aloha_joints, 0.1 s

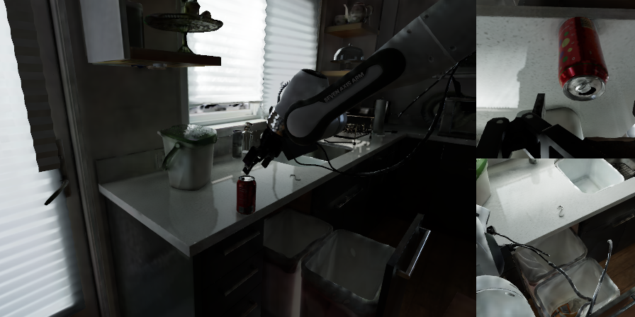R joints 4 0 5 -129 0 161 -1, 643 104 158, 51 8 -85, -17 99 0, 85. Camera 42 646 427, 75 -60 -28, -62 -79 1
[0.068, -0.004, 0.093, -2.244, 0.006, 2.811, -0.019, 1.00]

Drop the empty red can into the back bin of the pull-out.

[0.057, 0.003, 0.102, -2.236, -0.007, 2.816, -0.006, 1.00]
